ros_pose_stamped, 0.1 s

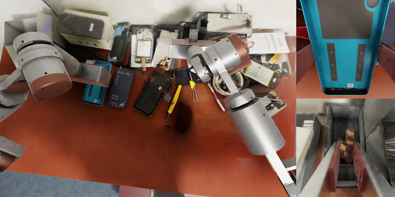R 704 -20 34, 61 0 -79, 0 -100 0, 15. L 509 310 84, 0 1 -100, -11 -99 -1, 76. Camera 399 61 661, 11 9 -99, 9 -99 -8
right_pose: {position: {x: 0.7043, y: -0.0199, z: 0.0337}, orientation: {x: -0.946, y: 0.002, z: -0.325, w: 0.000}}
right_gripper: {position: 0.0151}
left_pose: {position: {x: 0.5092, y: 0.3096, z: 0.0845}, orientation: {x: -0.999, y: 0.054, z: 0.003, w: 0.004}}
left_gripper: {position: 0.0765}

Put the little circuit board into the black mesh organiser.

right_gripper: {position: 0.0128}
left_pose: {position: {x: 0.5090, y: 0.3098, z: 0.0843}, orientation: {x: -0.999, y: 0.053, z: 0.003, w: 0.004}}
left_gripper: {position: 0.0707}
